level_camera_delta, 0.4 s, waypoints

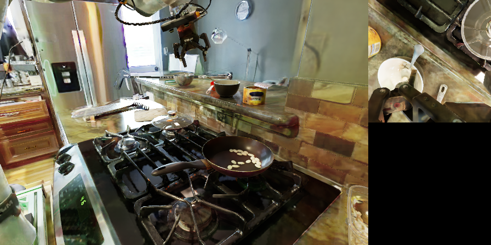R 46 79 847, 26 96 -9, -90 27 35, 88. Camera 395, -1 37 93, 100 2 0

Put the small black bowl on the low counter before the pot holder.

R571542548510498500500
